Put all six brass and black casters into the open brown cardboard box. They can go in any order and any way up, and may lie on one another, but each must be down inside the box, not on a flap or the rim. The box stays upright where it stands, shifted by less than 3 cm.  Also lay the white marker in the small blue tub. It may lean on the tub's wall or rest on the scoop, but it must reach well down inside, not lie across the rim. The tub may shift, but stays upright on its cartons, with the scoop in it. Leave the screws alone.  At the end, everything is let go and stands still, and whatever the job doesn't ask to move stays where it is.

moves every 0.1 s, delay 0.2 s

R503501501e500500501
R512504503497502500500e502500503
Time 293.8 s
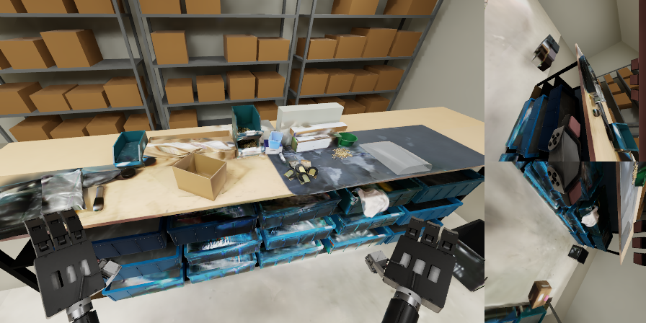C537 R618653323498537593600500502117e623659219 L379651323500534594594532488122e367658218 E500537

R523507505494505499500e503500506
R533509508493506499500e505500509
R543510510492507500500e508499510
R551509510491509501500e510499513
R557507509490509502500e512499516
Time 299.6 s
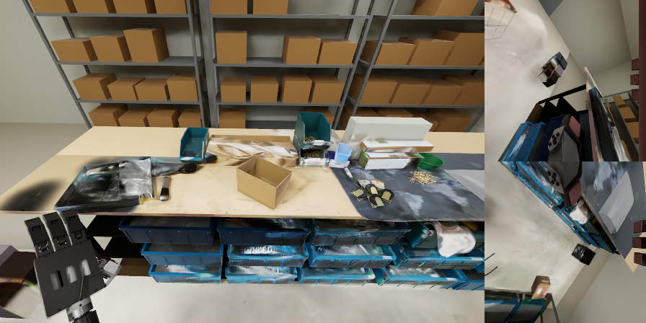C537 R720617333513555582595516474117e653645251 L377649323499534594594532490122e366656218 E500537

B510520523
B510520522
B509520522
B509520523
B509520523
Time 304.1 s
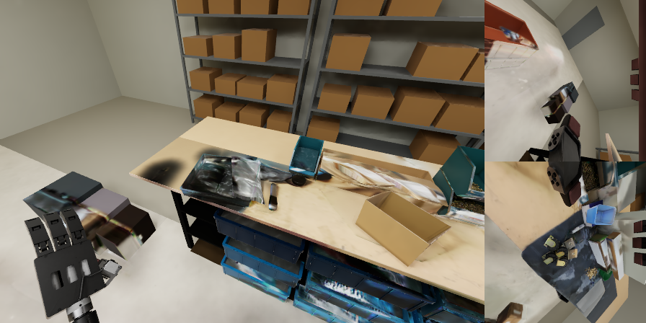C537 R722618333514555582595516473117e655646252 L379649326500534594594532489122e368657222 E500537

hold
hold
hold
E280503
E280503
E325502
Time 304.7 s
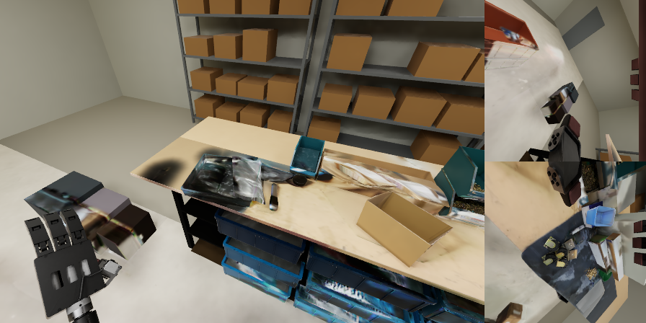C537 R722618333514555582595516473117e655646251 L380649326500534594594532489122e368657222 E491538

E396501
E467500
hold
hold
hold
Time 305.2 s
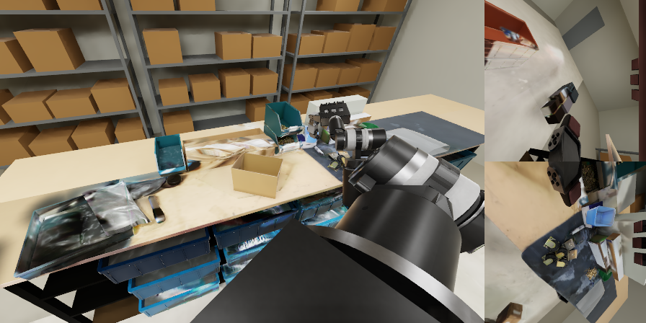C538 R595616456454555570588516545117e601644350 L350647217436534568576532556122e412654132 E456538

R502502499499501499500e501500500
R505509495496503497500e502499502
R510517489491506495500e502497506
R516521483488510494500e502495511
R521520478487514493500e503493513
R524518472487516493500e504492514
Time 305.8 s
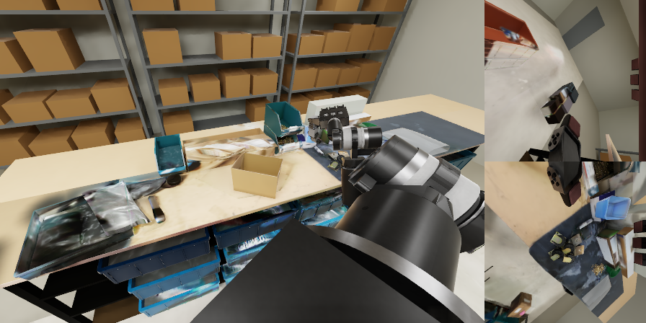C538 R600623451465566566593515534117e602642353 L350647217436534568576532556122e412654132 E456538

R525515467488517493500e504492513
R523511466489518494500e504492512
R520506467491517496500e504492513
R515503471494515497500e504493509
R510503476496512498500e504495507
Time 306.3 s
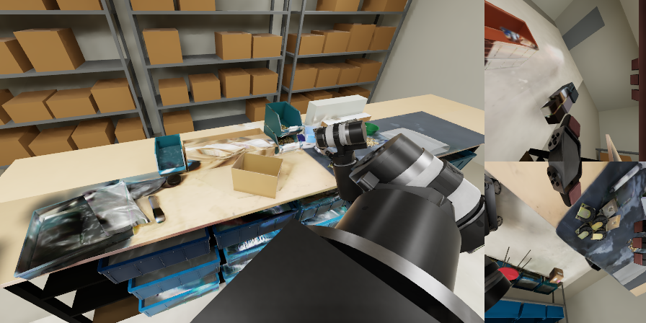C538 R613631433494583555600508498117e604639359 L350647216436534568576532556122e412654132 E456538

R506500487498507499500e503497504
R502499496e501499501
hold
hold
hold
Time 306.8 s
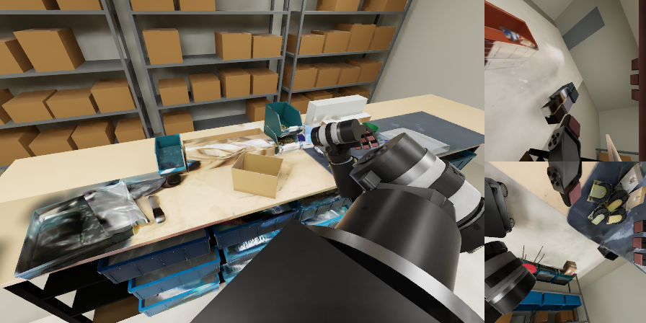C538 R616631426503585552599506486117e605637361 L350647217436534568576532556122e412654132 E456538

hold
R500506500501500500492
R500512500501500500492
R500514499
R500511500
R500511500499499500492
R500514500500499500492
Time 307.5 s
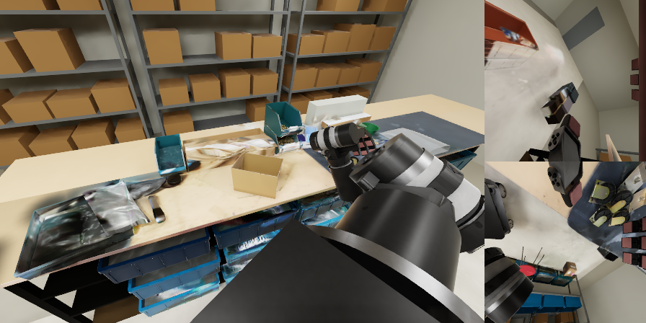C538 R616636426503585553599506486109e606639358 L350647217436534568576532556122e412654132 E456538

R501514499
R501511499
R500511500
R500513500
R500509499
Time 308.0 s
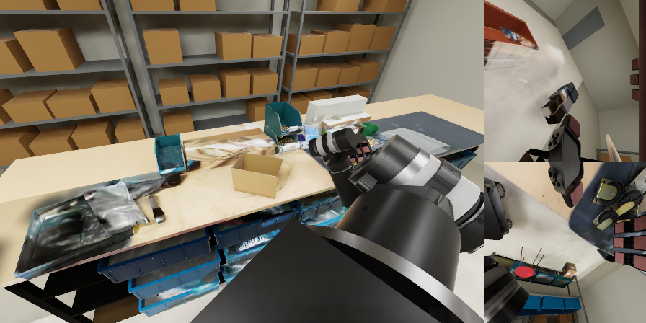C538 R616643426502584554599506487101e608641354 L350647217436534568576532556122e412654132 E456538

R500507499
R499508499e505499498
R498508498e504499498
R499506498
R494503496
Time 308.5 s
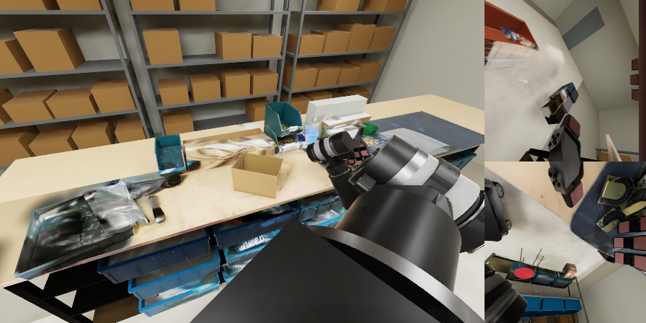C538 R616648426502584553599506487101e609642351 L350647217436534568576532556122e412654132 E456538

R489501493
R489500493
R489500493
R488501493
R488501493
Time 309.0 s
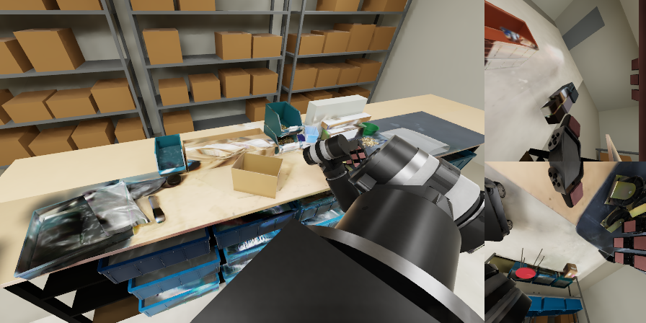C538 R611648422502585553599506486101e607643351 L350647216436534568576532556122e412654132 E456538

R496490499
R503479504502500500500
R508480512509501501487
R512484517514502502487
R514487517514502502491
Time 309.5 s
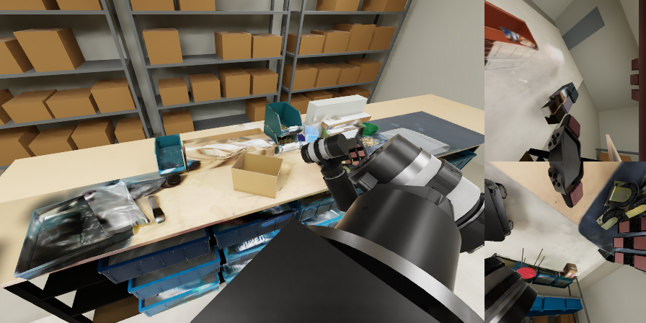C538 R610642424502581558599508487087e606642352 L350647216435534568576532556122e412654132 E456538

R514487517514502501490
R514487516514502501492
R514486516514502502489e516494496
R508493509507501501500e510495500
R502498501
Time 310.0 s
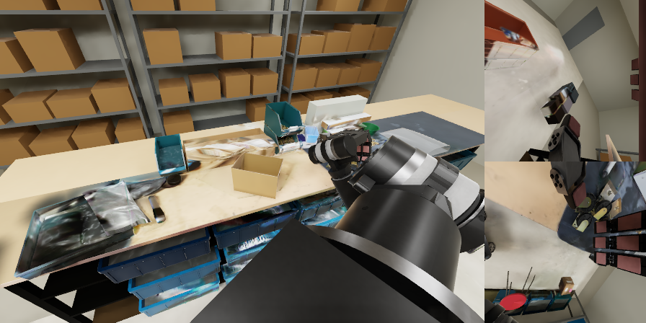C538 R617635433501561579598516486068e612641350 L350647216436534568576532556122e412654132 E456538

hold
hold
hold
R503505502497499497500
R506510503493497493500
R507511503492496493500
